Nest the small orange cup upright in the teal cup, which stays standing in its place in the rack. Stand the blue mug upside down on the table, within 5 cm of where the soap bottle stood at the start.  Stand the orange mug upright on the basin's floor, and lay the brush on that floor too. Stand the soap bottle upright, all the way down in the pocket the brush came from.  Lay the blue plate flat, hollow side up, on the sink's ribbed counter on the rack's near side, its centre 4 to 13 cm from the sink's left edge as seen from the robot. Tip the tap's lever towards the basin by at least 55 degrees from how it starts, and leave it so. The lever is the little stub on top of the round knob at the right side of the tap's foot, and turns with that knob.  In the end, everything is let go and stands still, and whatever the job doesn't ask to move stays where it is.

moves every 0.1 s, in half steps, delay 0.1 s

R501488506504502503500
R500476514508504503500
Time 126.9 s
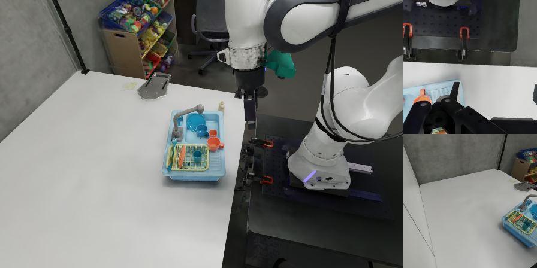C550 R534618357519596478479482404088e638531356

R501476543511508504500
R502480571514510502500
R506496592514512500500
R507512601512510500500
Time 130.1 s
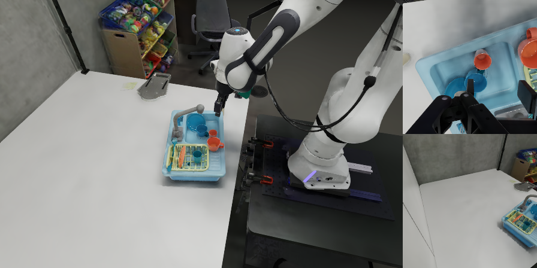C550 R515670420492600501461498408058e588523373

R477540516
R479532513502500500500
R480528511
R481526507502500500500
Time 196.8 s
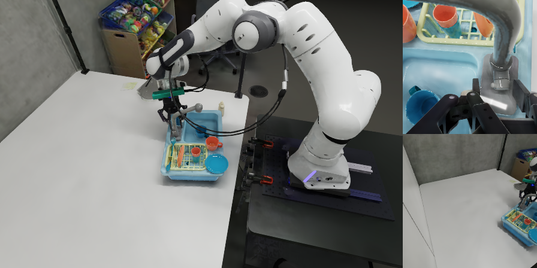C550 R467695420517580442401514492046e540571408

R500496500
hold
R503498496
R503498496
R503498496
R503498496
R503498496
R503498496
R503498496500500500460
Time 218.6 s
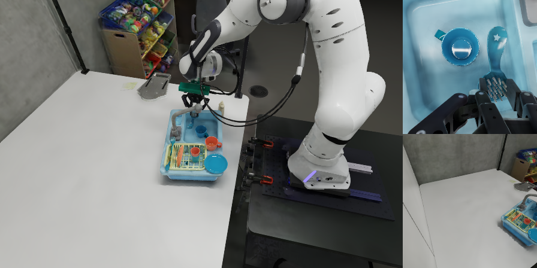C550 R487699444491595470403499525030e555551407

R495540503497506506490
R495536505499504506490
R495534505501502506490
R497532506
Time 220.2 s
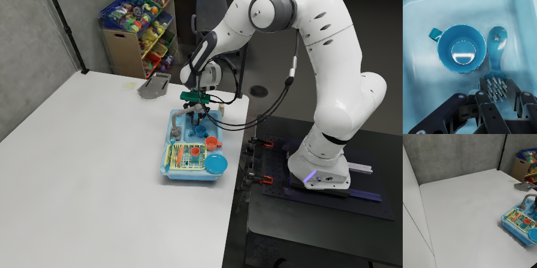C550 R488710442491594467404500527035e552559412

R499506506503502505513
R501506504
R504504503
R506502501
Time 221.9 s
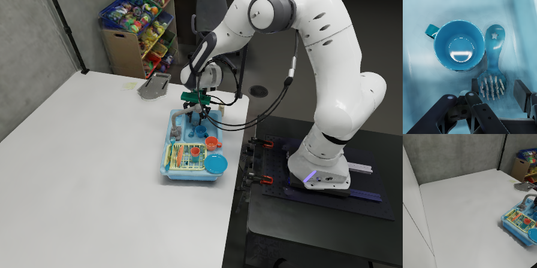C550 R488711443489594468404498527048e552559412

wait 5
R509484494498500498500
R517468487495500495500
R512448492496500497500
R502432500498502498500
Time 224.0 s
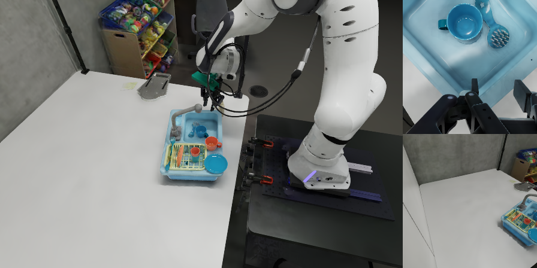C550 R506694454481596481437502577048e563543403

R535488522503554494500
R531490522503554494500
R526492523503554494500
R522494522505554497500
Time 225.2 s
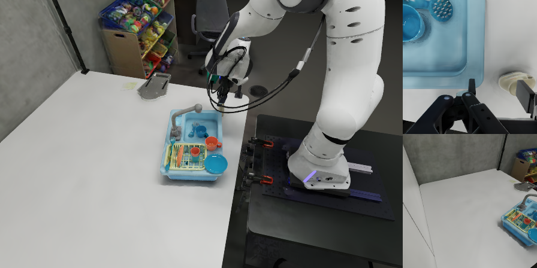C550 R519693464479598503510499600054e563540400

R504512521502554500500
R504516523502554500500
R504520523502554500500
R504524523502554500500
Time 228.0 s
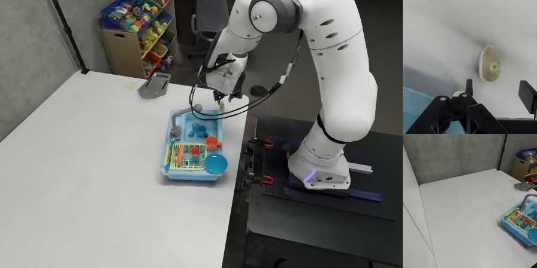C550 R527702474492596526597501526060e548550398

R496502499
hold
R499496496
R500496498
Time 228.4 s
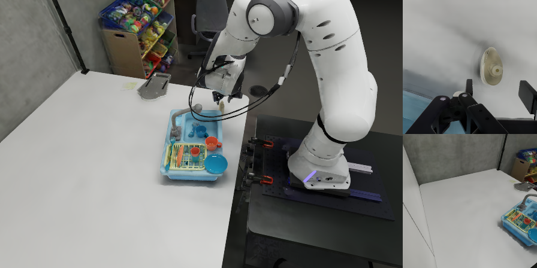C550 R526703474493596526597500526060e547551398

R500496498
R502496498
R502496498
R502496498
R502496498
R502496498
R500496498
R500494498
R501494496
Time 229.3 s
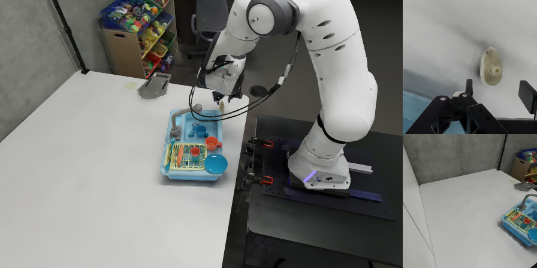C550 R526703474492596526597501526060e547551398

R501496496
R501498494
R503500494
R503500496
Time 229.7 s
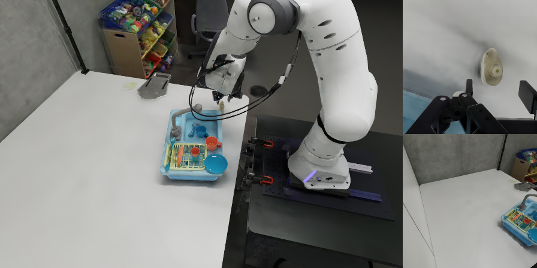C550 R526702474492596526596501526060e548551398

R500502498
hold
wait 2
R500486500498498502500
R500472502495498503500
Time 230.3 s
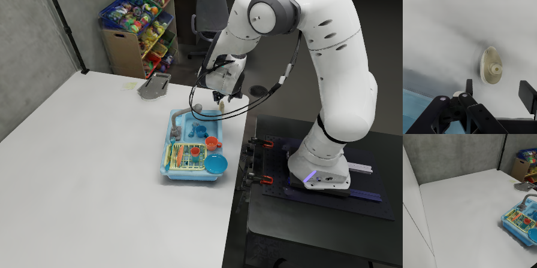C550 R526702474492596526596501526060e548550398

R501470508493494507500
R503472515490488510500
R502486521489486506500
R501502529490482498500
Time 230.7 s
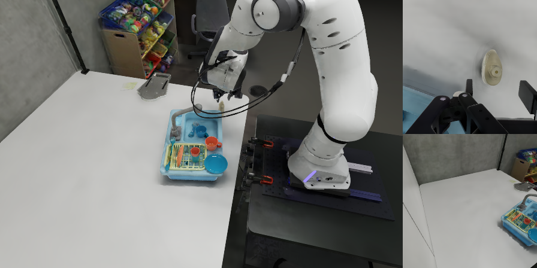C550 R526698476489597523595504529060e551548398

R497534526491484494500
R492558521491486492500
R491560517495492493500e453556514
R493570519495494493500e452564520
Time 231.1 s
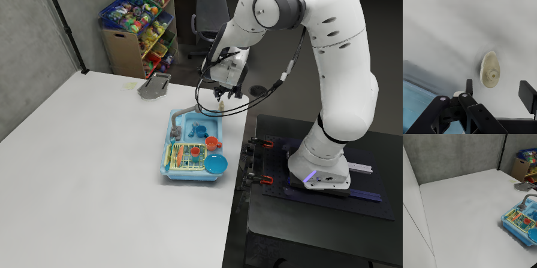C550 R526701477489598517593505536060e551549400

R494570521497496493500
R494566523499496496500
R492552521
R493548519
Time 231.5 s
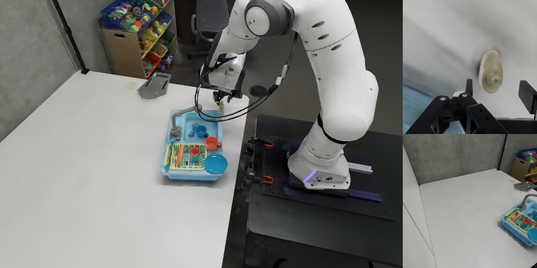C550 R527707477491598516593503536060e548554402

R491542519
R491540517
R491540517
R493534517
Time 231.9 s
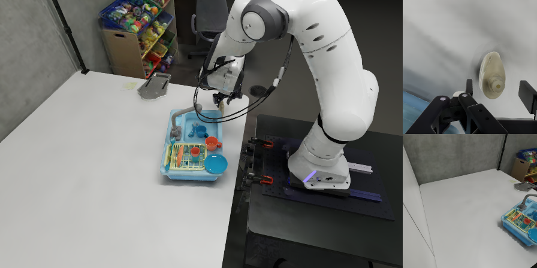C550 R526711477491598515593503537060e546557404

R495534515500498498500
R496534513
R496534513
R496530513
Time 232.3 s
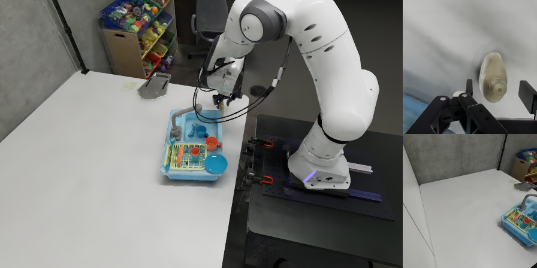C550 R526713478492599515593503537060e546559405

R494526513
R494522513
R494518511
R494518511
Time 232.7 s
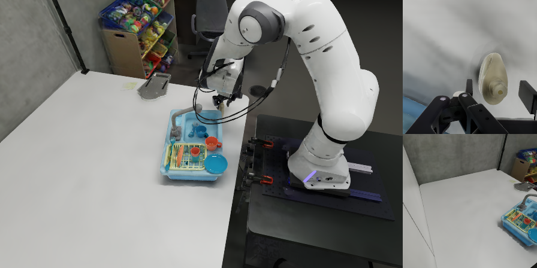C550 R527714478492599515593502537060e545560405

R494518511
R494518509
R497514508
R497508504
hold
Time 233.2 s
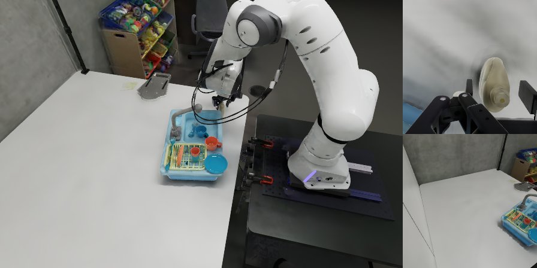C550 R526717479492599515593502537060e544562406

hold
R500494498
R502494498
R504494499
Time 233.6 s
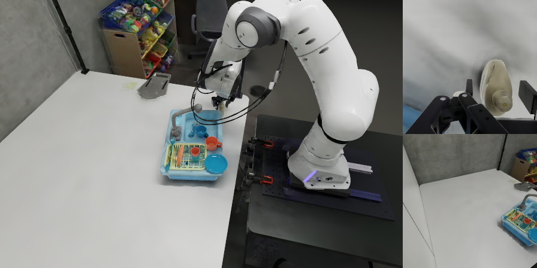C550 R525717479492598515593502537060e543563406

R504494499
R504496499
R502496498
R501496496
R501496496
R501498496498500502460
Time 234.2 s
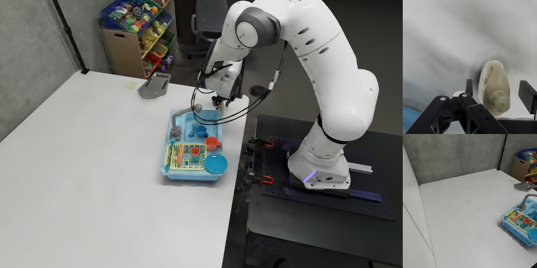C550 R526717480492598516593501537060e543563406

R501498496498500502460
R503496496498500502460
R502496498500500500460
R502496498500500500461
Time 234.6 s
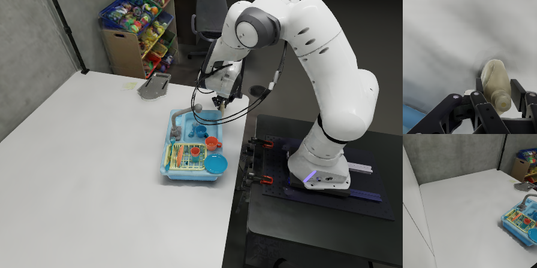C550 R526717479492599515593502537034e543563406

R500496498500500500470
R500498498500500500477
R500498498500500500477
R500500498500500500477
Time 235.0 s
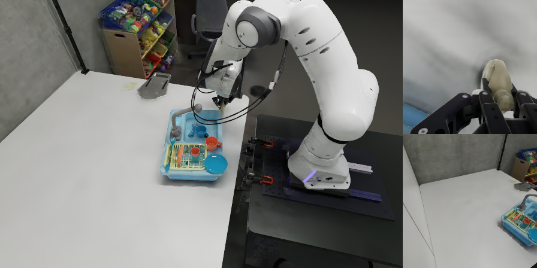C550 R526716479492599515593502537023e543562406

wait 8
R503486492498500500490
R509470483494500497490
R506450489496498497490
R500432498498498498490
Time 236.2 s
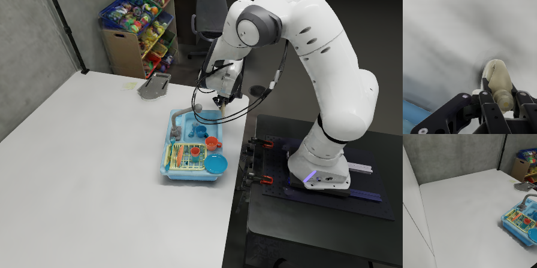C550 R526714478492599514592502538023e544560404

R492434497500490498490
R489444492498480498490
R488454486499468496490
R487460483499458494490
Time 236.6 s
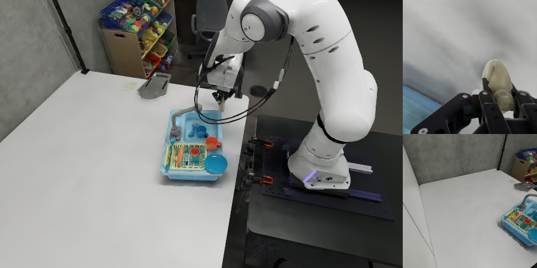C550 R524707478491599514590502544023e546555401

R486462485499452492490
R482462487499450492490
R480462486499450492490
R480464486499448494490
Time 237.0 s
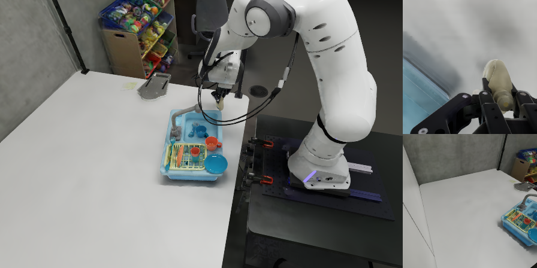C550 R521701476491599511575499566023e548551398

R478464486499448494490
R478466486499448494490
R478466486499448494490
R476466486501448496490
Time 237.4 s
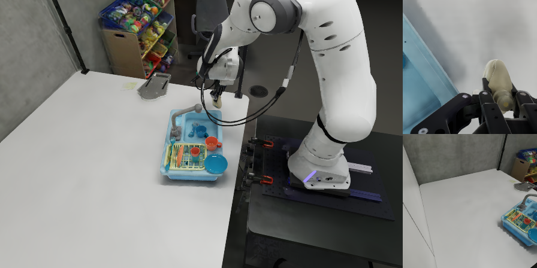C550 R516697474490599509555498584023e550548397

R476468486501446496490
R475470483501446496490
R471472481498446498490
R467474478498448498490
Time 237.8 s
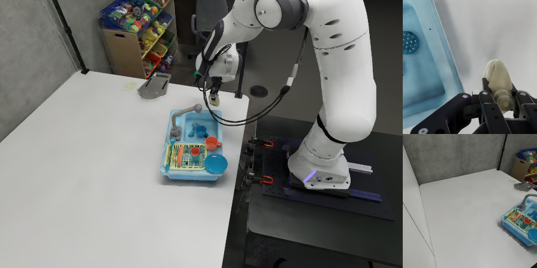C550 R512693473489599506530497595023e552545395

R461476477498448498490
R459476479500448498490
R455478478500448498490
R451480477498448498490
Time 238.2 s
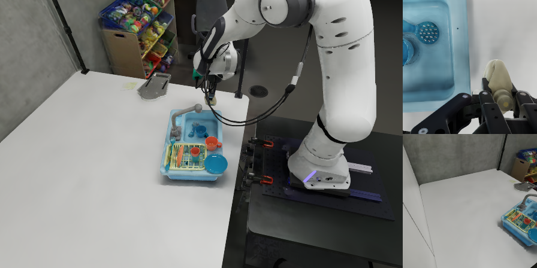C550 R506689468488599504504497600023e553543394

R446484474498446498490
R442486473499446496490
R436488472499448496490
R432490470499448496490
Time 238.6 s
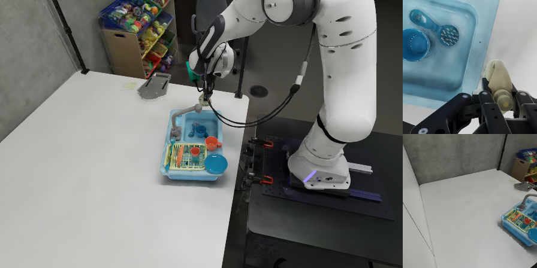C550 R500687464488599500481497598023e554542393

R427492467499448494490
R425496464499448494490
R421498464499448494490
R421504464499448492490
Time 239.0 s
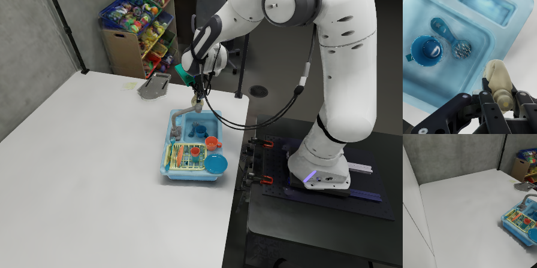C550 R489684457490599497455498589023e553542391

R424508468499448492490
R428514473499448492490
R433520478497448493490
R440522483497448493490
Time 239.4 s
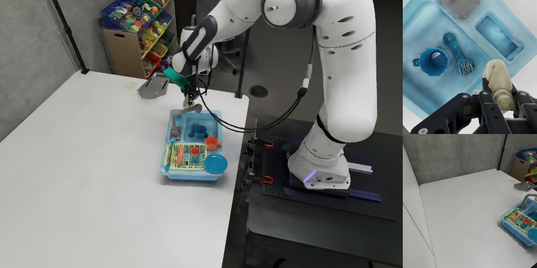C550 R478682449492599493431500572023e551543390

R448524487497448493490
R451526491499448496490
R458526495499448496490
R464526498496448497490
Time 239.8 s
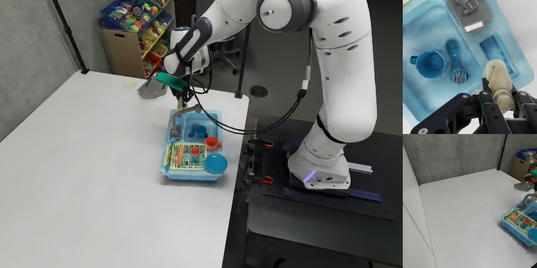C550 R472682445495599490416501554023e549545391

R469526501496448497490
R473526501496448497490
R479526504496452499490
R481526505496456499490
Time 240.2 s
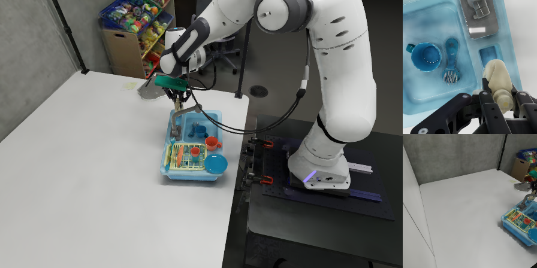C550 R468682443497599487404500527023e548547393

R484528509496462499490
R484528511498468500490
R488532510498476498490
R490538508498484498490
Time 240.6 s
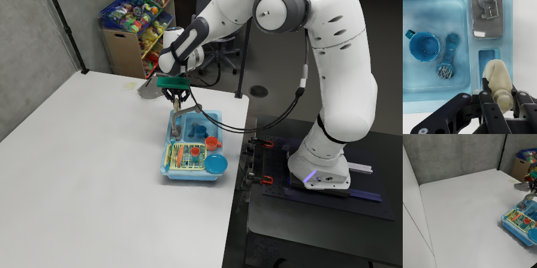C550 R467683443497599486400498509023e548549394

R493540507499490496490
R493544507499494496490
R495544507501498494490
R495542507
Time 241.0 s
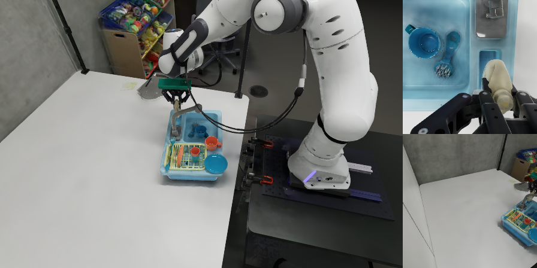C550 R467685443497599484400498505023e547550395

R493536507
R490530508
R490526508
R490526508
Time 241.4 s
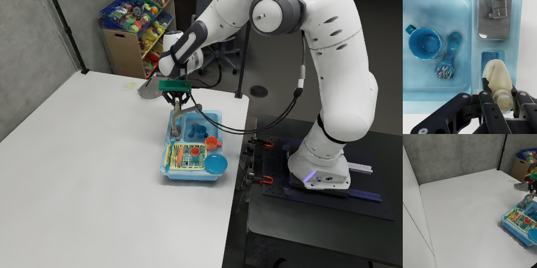C550 R468686443498599484400499505023e546551396

R490524508
R493520507
R493510503
R498502502
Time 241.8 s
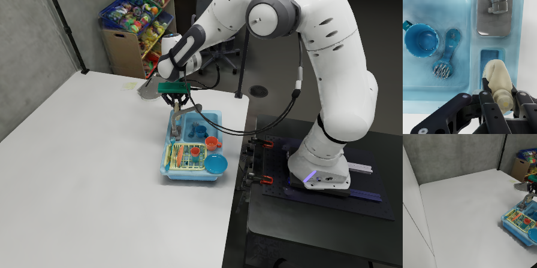C550 R467689444500599485400500505023e545553397

hold
R502494498
R502494498
R505496497
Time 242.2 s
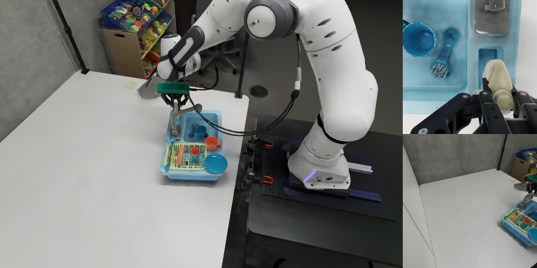C550 R466690444500599485400500506023e544554397

R505496497
R505496497
R505496497
R505496497
R505496497
R503498496
R501502496
R501510496
R498516498500500502490
R498526500
R496534501
R493532503
R493536503
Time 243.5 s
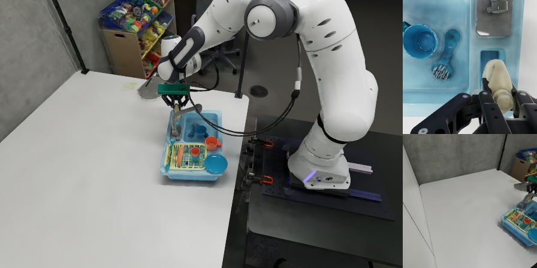C550 R467691443500599485400501506023e544554397

R493538503
R493538503
R493534505
R493534505
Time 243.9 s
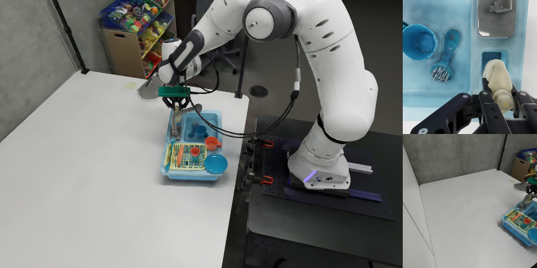C550 R467694443500599485400501506023e543555398

R493534505
R493532503
R495530503498500502490
R495526505
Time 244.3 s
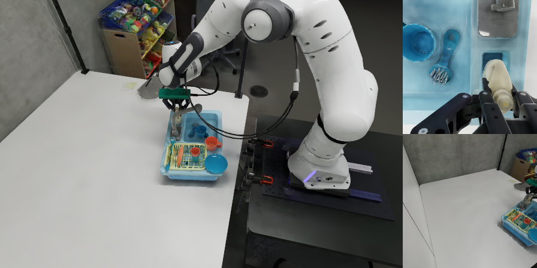C550 R467696443500599486400501506023e543556398

R495522505
R495522507498500502521
R493520507498500502521
R493520507498500502521
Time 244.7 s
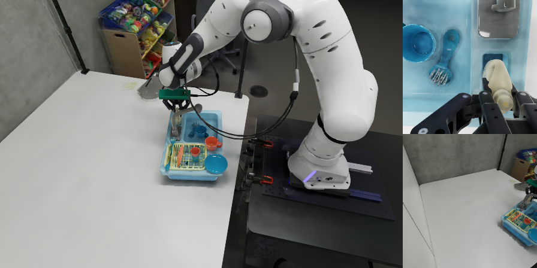C550 R467697443500599485400501506029e542557398

R493518507500500502514
R489512506500498502505
R487506504
R490500500
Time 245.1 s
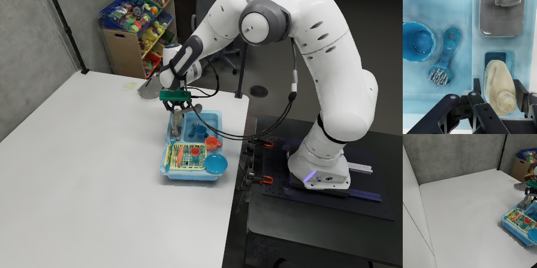C550 R467700443501599485400501505044e541559399

R494498499
R498496500
hold
hold
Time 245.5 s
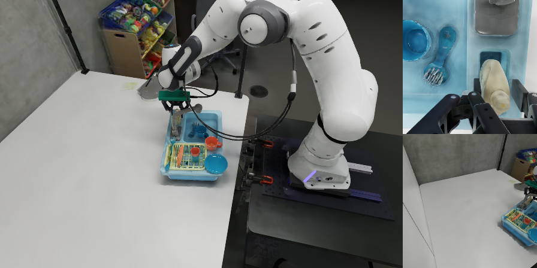C550 R466700444500599485400500505043e541559399

R504498499
R504498499
R504498499
R504498499
R504498499
R504498499
R504498499
R504498499
R504498499
R504498499
R504498499
R504498499
R504498499
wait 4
R507484495498500500500
R512472492496500497500
R514458490
R516448491497500495500
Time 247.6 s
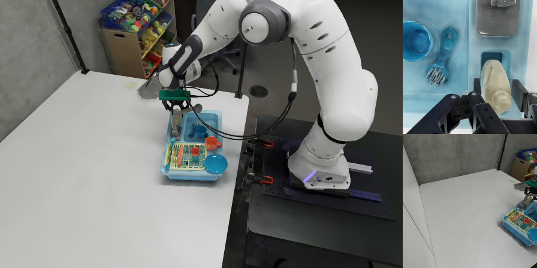C550 R467697443500599484400501505043e542557398

R516436493498494498500
R516426493500490500500
R520416502507478505500
R525410508514468511500
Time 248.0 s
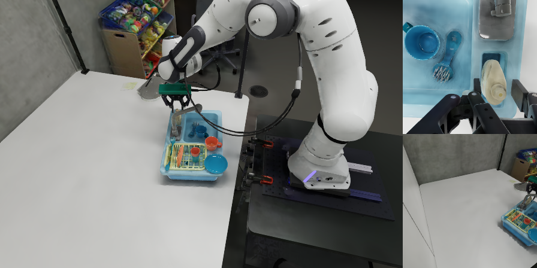C550 R467688443499599484400499501043e546551396

R549416513518460513500
R568426518524456514500
R588448518525458510500
R599466513525460508500
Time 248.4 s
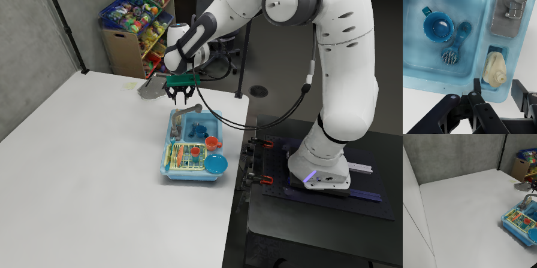C550 R474676445495600492402493481043e554542393

R586480509521468506500
R586490505521466506500
R586496505523464508500
R570496504519470507500
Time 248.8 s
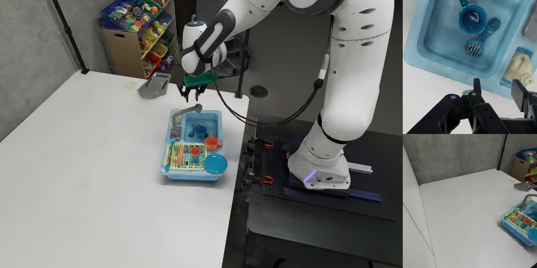C550 R486675446493600499406493466043e562536390

R571504502523468510507
R567510502526464513507
R564526495529458517510
R564540485531456520505
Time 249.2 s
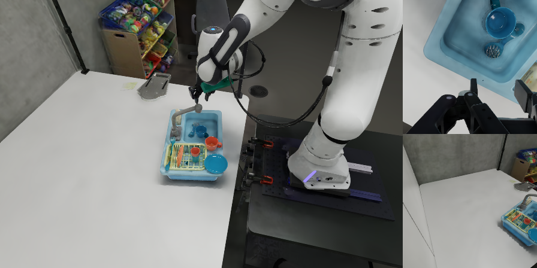C550 R499678446487599508414493449050e568532388

R554548469527456519509
R544554457524456516506
R522540467516468511505
R503544462513466508506
